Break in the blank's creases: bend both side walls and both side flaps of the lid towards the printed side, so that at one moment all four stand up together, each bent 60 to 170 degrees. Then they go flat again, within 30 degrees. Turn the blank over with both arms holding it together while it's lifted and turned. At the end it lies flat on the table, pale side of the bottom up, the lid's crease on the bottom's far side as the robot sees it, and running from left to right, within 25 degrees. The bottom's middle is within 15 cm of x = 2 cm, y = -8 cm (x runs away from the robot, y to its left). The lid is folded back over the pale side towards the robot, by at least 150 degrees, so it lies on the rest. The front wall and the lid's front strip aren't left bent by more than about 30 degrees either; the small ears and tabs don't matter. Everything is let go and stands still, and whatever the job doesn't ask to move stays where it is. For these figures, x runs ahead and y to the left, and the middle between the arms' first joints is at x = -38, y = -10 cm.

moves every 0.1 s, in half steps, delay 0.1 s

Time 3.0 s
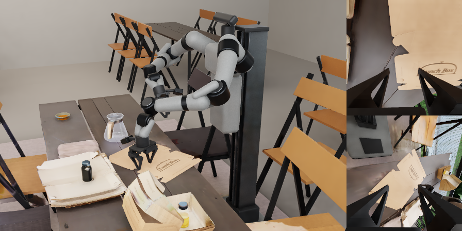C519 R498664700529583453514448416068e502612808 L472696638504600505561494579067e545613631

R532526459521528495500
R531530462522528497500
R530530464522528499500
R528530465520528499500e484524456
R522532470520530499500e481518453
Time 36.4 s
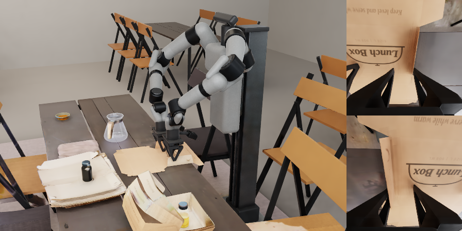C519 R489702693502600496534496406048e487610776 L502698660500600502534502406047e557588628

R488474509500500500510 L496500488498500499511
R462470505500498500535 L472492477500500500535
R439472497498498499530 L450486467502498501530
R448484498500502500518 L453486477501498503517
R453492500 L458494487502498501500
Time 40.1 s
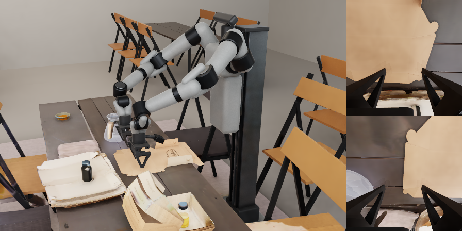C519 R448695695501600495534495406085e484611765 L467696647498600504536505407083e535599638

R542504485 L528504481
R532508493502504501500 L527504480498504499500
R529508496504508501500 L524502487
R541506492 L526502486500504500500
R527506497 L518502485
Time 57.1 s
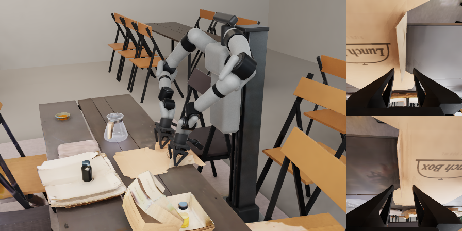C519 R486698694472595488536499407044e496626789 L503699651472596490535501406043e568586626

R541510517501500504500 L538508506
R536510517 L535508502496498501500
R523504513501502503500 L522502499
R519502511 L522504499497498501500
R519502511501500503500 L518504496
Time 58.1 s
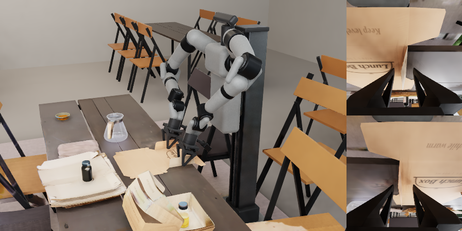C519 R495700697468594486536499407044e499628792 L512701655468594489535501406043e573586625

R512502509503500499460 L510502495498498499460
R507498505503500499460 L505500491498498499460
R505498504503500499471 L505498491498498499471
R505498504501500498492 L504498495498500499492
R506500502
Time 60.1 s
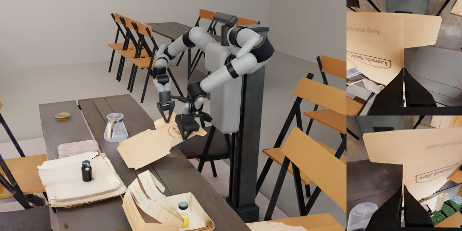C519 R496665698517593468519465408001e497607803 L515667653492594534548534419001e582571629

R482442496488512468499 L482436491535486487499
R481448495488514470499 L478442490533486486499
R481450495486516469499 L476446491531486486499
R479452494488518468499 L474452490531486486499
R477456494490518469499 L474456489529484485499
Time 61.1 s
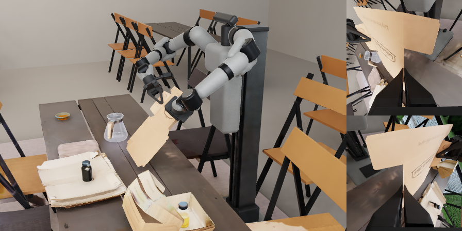C519 R490644695548566443469452418001e498601806 L508644648498565576578549460001e570573628

R481470495493524472500 L476472491521482482499e496516494
R481472495493524472500 L478472490521480482499e513518488
R483472494493526472500 L484476490524478481499
R486476493495528473500 L493484491523480479499
R491478495497526473499 L488480493520478480499
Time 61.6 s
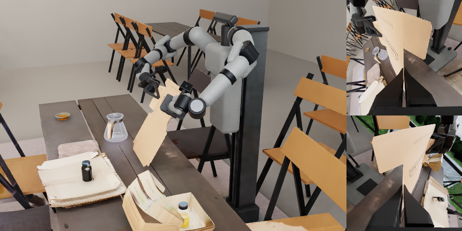C519 R485636693548548427437461433001e500599809 L502637645493549587591539486001e571575628

R491482497499524474500 L486480491518478479499
R491482497499526474500 L486482491518478479499
R493484495501526475500 L486482491516478478499
R493484495501526475500 L484482492515478478499
R491484495503526475500 L486486493513478477499
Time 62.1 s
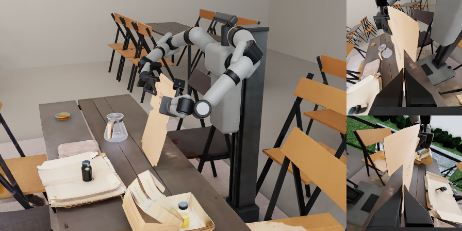C519 R483633692539537416415480452001e503595812 L499633643484538591598520509001e574574628

R491484497504526476500 L484486492512478479499
R491488497504526476500 L484488492510476478499
R491490497504526476500 L482490491509476476499e523490502
R493494495506526477500 L481492493506476477499e523490502
R493496495508526479500 L479494492506474479499
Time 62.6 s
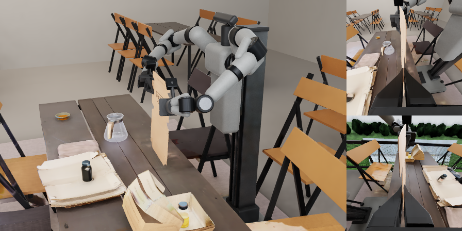C519 R480631691526534410404501472001e505592813 L495631642474535590596500528001e577571629

R492506497509526476499e503476497 L485506495507474475499
R491504497508526477500e502478494 L483504494504476476499
R482504496509526480500 L479504494502476477499
R483508494511526481500 L479506494500476477499
R489516494513526477500 L481516493499476474499
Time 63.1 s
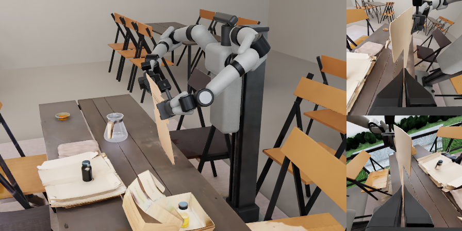C519 R477634690509539408403526501001e505588812 L491635641463540584583474549001e580568630

R491518495513526477500 L481518493499476474499
R489520496515524478500 L479520494497476473499
R488522493515524478500e484496479 L479522494497478473499
R486526493515524478500e481498476 L479524494494480475499
R482528496516522478500 L475526497493480474499
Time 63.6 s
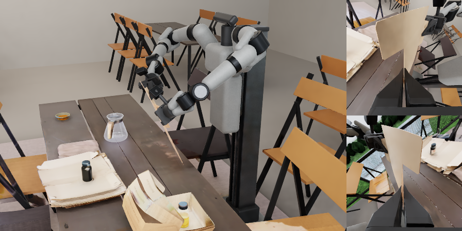C519 R476641690498551414414543528001e501590808 L487642640459552575563456564001e577566632

R484528492517520476500 L476528496493480472499
R486534493518520475500 L476534496494484470499
R486540491519518473500 L476540496493486468499
R484544490519516473500 L475542497493486468499
R482550491519514473500e474502454 L474550497493488468499
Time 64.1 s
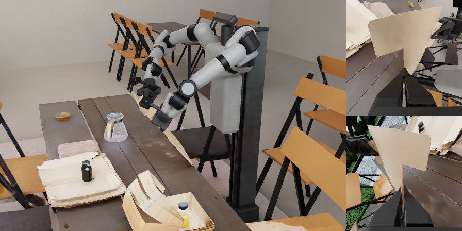C519 R472652689499566425433555550001e495593800 L483652639467567567539445574001e566568633

R484556492519514473500e474498450 L472556496493490468499
R481560493520512475500 L471564498493490468499
R478564490520512475500 L472568496492490469499e428544506
R486546493513506483500 L481548499495494479499e452536502
R492548493509504482500 L485552499496496482499
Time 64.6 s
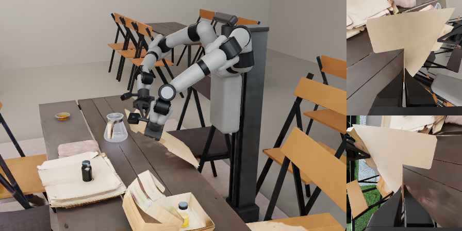C519 R468666688506576436450558564001e490596790 L479665639480576562520442579001e552574635

R491556490510504478499e484508451 L485560495496496477499
R488564491512506479499e482506444 L481564499496498477499
R491552495510504484500 L485554501498498482499
R490534492504500489499 L486540497498498487499
R493530491502500490499 L491532497500498489499
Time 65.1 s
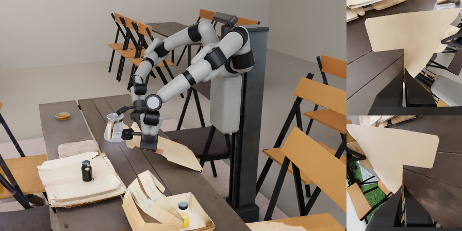C519 R467679687516581443462558572001e487599780 L476679637493581558508442581001e539584638

R493528495501502492499e494496470 L491528501499498491499
R494520493500500494500e496488471 L492522499498498493499
R493512495501500496500 L492516499501498496499
R494508493 L492512497501498496499
R496508494499500496500 L494512498
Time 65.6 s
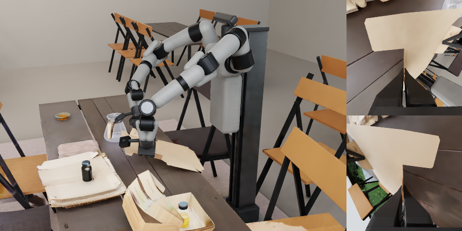C519 R466684687520581444465559573001e486600775 L475684637497582558505442582001e534589641

R495510496e499496480 L496510501501498496499
R495512496499500496500e499494480 L496510501499498496499
R496508494 L494510500
R495504496 L492504499
R498502495 L496502501
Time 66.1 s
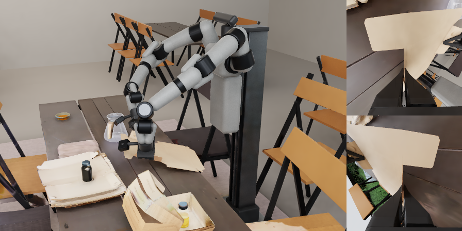C519 R466686687522581445467559574001e485600772 L475687637499582557503443582001e531591643

R497502497
R497500497 L496500501
R497498497 L496500501
R497498497
L497498501
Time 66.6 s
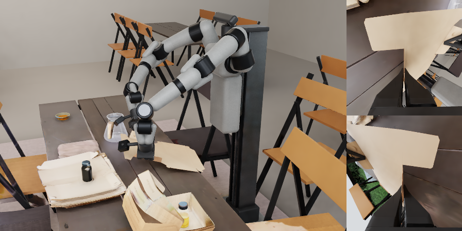C519 R466686687522581445467559573001e485600772 L475687637499582557503443582001e531591644

hold
hold
hold
R503494499491498512499 L502496501505502515499
R506492500482496525499 L504492501508506531499
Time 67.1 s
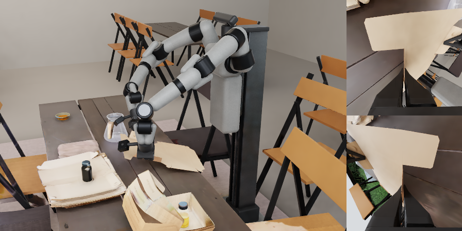C519 R465687687517580442463559571001e486599775 L474687637494580559508441581001e535590640

R513486498476492530499 L513488498510506536499
R511484498476492530499 L516488497508506535499
R508484501478492532499 L514488497506508536499
R510484502478492532499 L513488498506508536499
R515484501478490530499 L515490499506508536499
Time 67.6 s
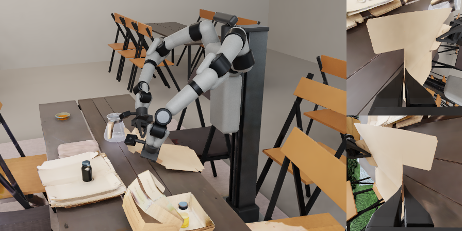C519 R467684687501570428440558556001e489597784 L476683637474571566534443575001e549587632

R516486504480488531499 L517490500506508536499
R516486504482488532499 L519494501504510536499
R518486504483488530499 L522494499504512536499
R518490504483488530499 L523494500503514533499
R520492503483488530499 L525494503503512533499
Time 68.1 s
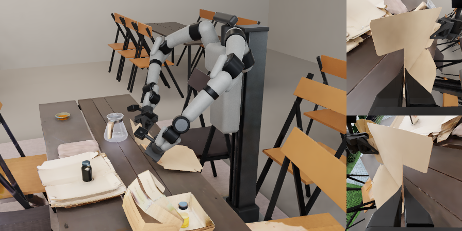C519 R470680687491556418419544539001e491597790 L479680637459557571559456568001e558588627

R520492503484488532499 L522496504500512534499
R520492503486486533499e510520521 L523500506500514534499
R516492504486488531499e508522518 L522500504500516534499
R513494505486488531499 L519498505500516534499
R511494504488488534499 L518500502498516533499
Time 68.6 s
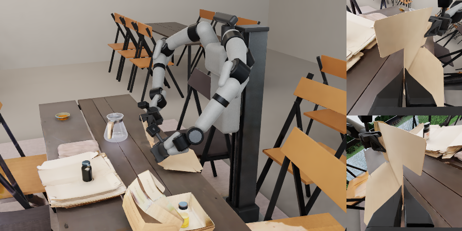C519 R474678688489543411406525524001e493600792 L482678637453545576576477561001e562593625

R509496503490488533500 L521504506497516533499
R508498501490486533500 L519506505497518533499e508542495
R508498501490484533500 L518506504495520532499e503546497
R511502500493482531500 L520512503493518530499
R510504502493482530500e503522503 L519514507494520528499
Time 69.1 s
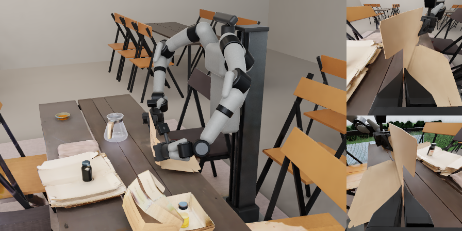C519 R477678688492533406400496507001e493602792 L486677638454534582588505548001e562603625

R502502501493480531500e502522505 L514512507492520527499
R495502502493480530500 L512512509492520527499
R492504504496478528500 L511514510490520526499
R494502500498476529499 L511516506489518526499
R494502500500476530500 L509516505487516525499
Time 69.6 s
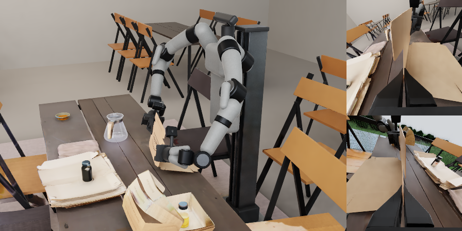C519 R478680689503530405405470487001e492606790 L488679638461530587590531530001e559613627

R494504498500476530500e497512497 L507514505487516525499
R490502498500476530500e499512497 L506514507485516524499
R491504501500476528500 L507516509484516522499
R497510503503474527499 L509520512482518519499e493528506
R490504498502476529500 L504516508482516521499e494524504
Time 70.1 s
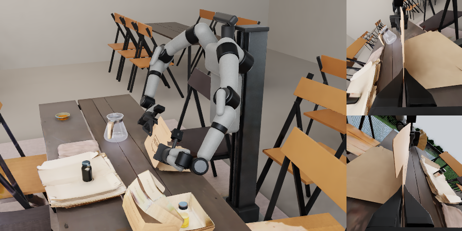C519 R477683689516536408422448466001e491607788 L489682639467536587584553510001e555620629

R488502498502476530500 L506516507479514522499
R489504500504476531500 L505516508479514522499
R490502498504478529500 L501512504480512520499
R489500496506478530500e496498494 L502514507480512520499
R487502495505480532500e497498497 L505520508476512519499
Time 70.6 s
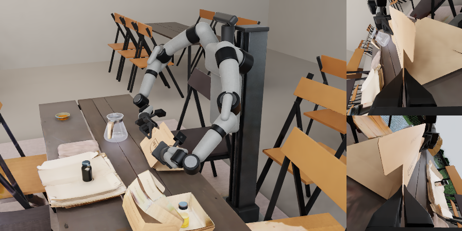C519 R474686690524549416451431446001e489606783 L489685641470548582570570484001e560627628

R488506498506480530500 L505520510474512518499
R489512500508480531499 L506524513475512516499
R486506497510482531500 L502522511476512514499
R485506499509484533499 L497520514473510516499
R485512505511484534499 L498522518471510515499
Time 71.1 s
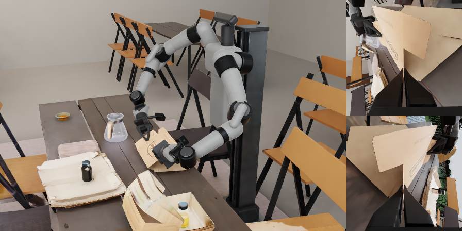C519 R471690690522564426482428433001e488604781 L487689642469563571556573460001e570637631

R490512505512484532499 L504528518469510514499
R492512504514486533499e501490504 L506530517470508512499
R495512502513486535499e502490507 L506528517469508514499
R500510500511488534499 L506528519469508514499
R501514503514490533500 L503526522469506514499e532538535
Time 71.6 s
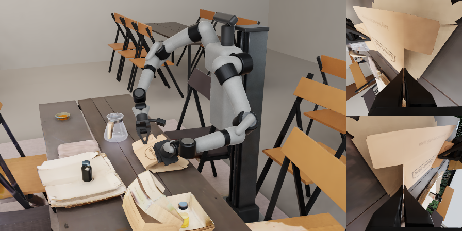C519 R470694690510576435508435425001e488601780 L488694644464576554544565438001e576648638

R503514503514490533500 L503526520467504514499e536534535
R502512501512492530500 L503518514472504513499
R503510499511494528500 L504516512477502511499
R504508499508496518500 L502512513485502507499e525510513
R504506501504496512500 L500508513490502505499e529492491
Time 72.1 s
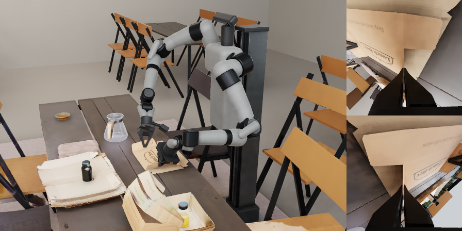C519 R469699692493583445527449418001e488598779 L488700646457584535538551423001e582656646

R505502498501496504514 L502504507495502502514
R510500497500498500511 L504502506499502502511
R509498499500498500509 L502500507500502500509
R506498500 L500498506
R504500501 L499498504
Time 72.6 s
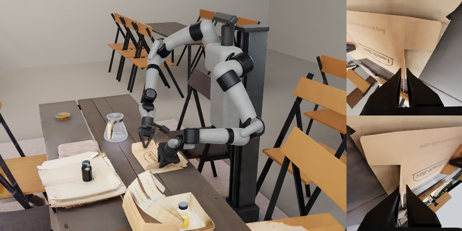C519 R469699691491583446529450419012e488597779 L488700646457584532537549421011e585655646

L501498504
R503486514509498503508 L508484496492504497508
R501472526519498507508 L516472485483504494508
R492478527524498511513e505472510 L517484472472502490513e522452451
R482498532527500512510e502486505 L514504469470500489509e515452452
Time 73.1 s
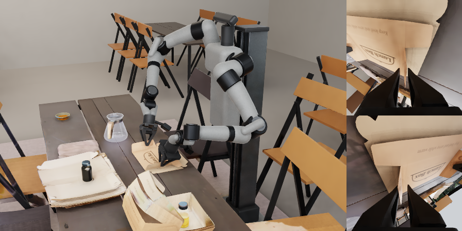C519 R469696695487590457533464413025e488594779 L490697643461589522538538415024e586651641

R492508521519500507506 L513512481478502490505
R497508509517498506500 L508510484480502491500
R495508509521498508500 L505512485478502490500
R498510506519498507500 L501510485477502492500
R499510504515498505500 L500508487481502495500
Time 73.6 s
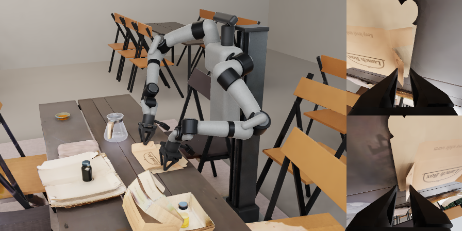C519 R469698698482594471536479409028e488592777 L493700641468594509539521410027e588646636

R497514508517498506500 L499508491483502494500e496486488
R495514507517500506500 L500508494483500494500e494486487
R497512503509500503500 L499506491489500496500
R495510502 L498506493
R494508504 L499504497
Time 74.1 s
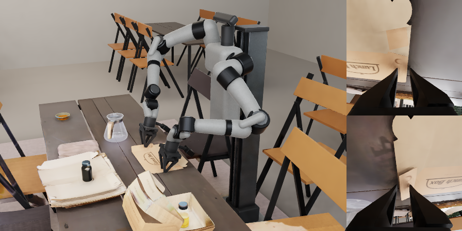C519 R468700698478596480538489408028e487593774 L493702640472596499538511408027e587645635

R496506505 L499504497
R499504502
R499504502
R499504502
R499504502
